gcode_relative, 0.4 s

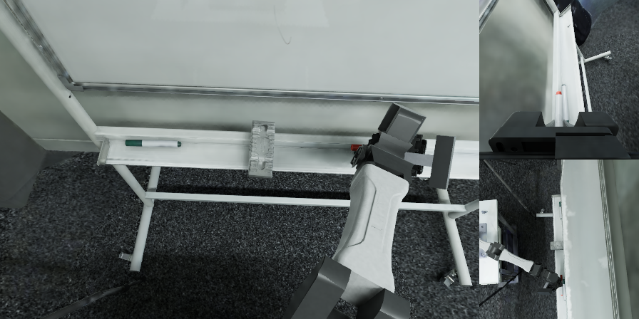R 572 -358 88, 41 -66 -63, -81 5 -58, 16. Camera 240 -28 695, 45 -1 -89, 0 -100 1

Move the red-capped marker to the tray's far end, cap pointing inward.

G91 G1 X0.5 Y0.1 Z0.7 A0.0 B0.0 C0.0 S11.2
